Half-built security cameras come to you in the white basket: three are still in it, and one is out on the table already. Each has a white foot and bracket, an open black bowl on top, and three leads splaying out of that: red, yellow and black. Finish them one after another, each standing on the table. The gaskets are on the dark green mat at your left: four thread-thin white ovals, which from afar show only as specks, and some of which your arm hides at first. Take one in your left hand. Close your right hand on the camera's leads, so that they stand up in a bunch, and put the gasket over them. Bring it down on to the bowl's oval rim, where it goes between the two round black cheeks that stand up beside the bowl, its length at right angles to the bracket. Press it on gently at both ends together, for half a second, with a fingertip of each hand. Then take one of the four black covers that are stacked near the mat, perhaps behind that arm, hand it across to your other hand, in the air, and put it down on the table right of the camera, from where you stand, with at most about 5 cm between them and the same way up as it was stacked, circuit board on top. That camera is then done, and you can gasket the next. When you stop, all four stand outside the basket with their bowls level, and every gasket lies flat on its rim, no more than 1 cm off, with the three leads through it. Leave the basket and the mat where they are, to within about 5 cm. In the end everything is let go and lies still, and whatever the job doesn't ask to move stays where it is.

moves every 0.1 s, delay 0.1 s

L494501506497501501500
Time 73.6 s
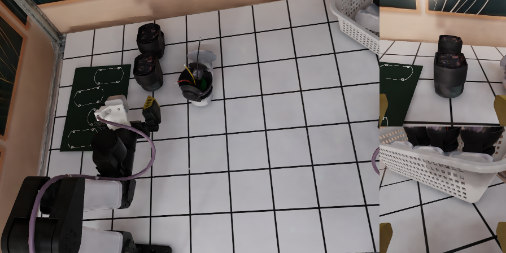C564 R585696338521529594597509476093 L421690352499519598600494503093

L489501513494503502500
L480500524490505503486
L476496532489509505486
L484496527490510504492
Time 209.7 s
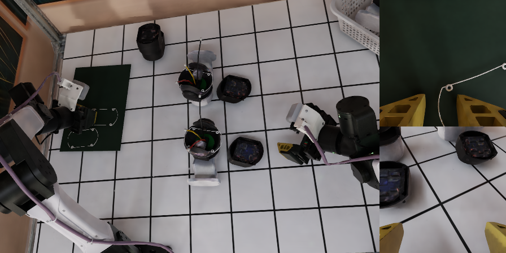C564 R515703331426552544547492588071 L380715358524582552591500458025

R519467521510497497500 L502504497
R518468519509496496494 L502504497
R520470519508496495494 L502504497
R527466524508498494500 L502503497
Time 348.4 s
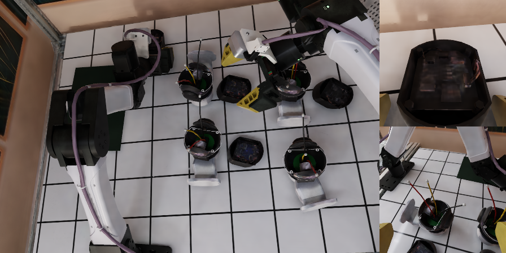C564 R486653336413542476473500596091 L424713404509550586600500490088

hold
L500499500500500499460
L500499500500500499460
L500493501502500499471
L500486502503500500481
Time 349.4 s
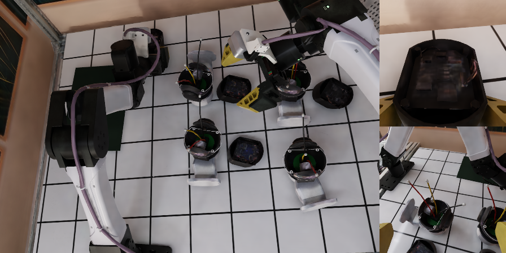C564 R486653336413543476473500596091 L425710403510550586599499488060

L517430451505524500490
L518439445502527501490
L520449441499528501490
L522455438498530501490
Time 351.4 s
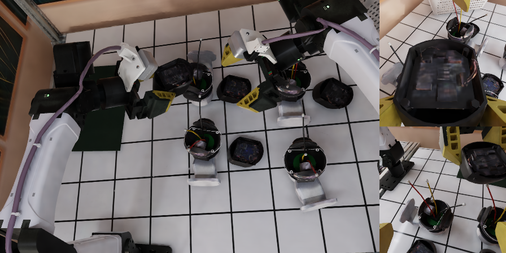C564 R486653336413543476473500596091 L455657342577553537544499410060

L518487471502511497490
L515489474501510496490
L513489476501509496490
L513488476501508496490
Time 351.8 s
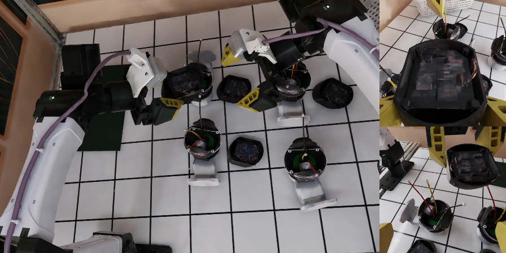C564 R486653336413543476473500596091 L459657337579553532538499407060

L513488476502508496490
L513488476502508496490
L512490477501508496490
L510492479500508496490
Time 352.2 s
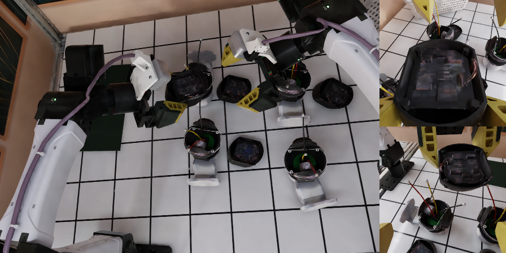C564 R486653336413543476473500596091 L461656335580553529534500406060

L508492481500507496490
L506492482500506496490
L506492483500505496490
L506492484500505496490
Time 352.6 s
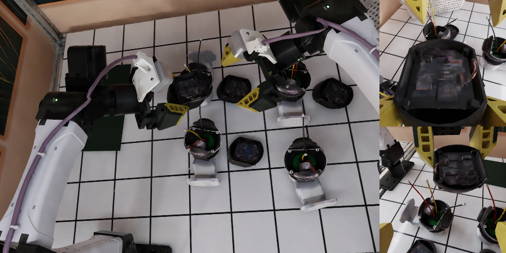C564 R486653336413543476473500596091 L462656334580553528533500405060

L506491484501505496490
L505493486501504497490
L503496490500503498490
L502501494
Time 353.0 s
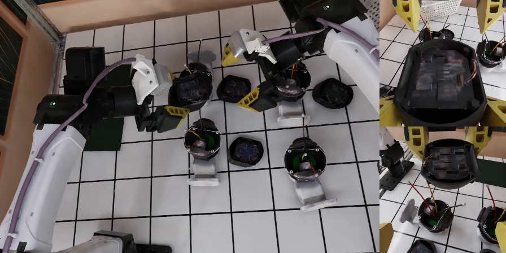C564 R486653336413543476473500596091 L464653331583550526529501404060

L500505498
L500505499
L500505500
L499503501
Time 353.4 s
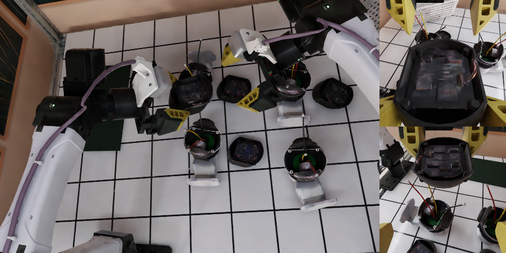C564 R486653336413543476473500596091 L464653330583549524528500404060

L499502501
L499501502
L500501502
L500501502
L500501502
L499501502
L499501502
L500501501
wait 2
R489499497
R479499494
R471499492
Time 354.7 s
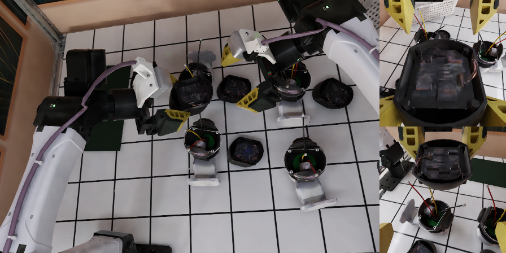C564 R485653336413542475473501596091 L464653330583550524528499404060

R471496493
R476493497
R482493501502503501500
R489494503502503501500
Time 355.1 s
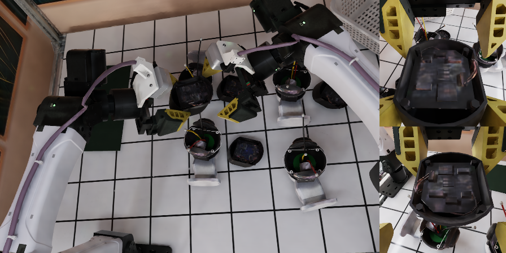C564 R476654332414543473471502596091 L464653330583550524528499404060

R491495503502502500500
R492495503
R490495502
R489494502503501501500
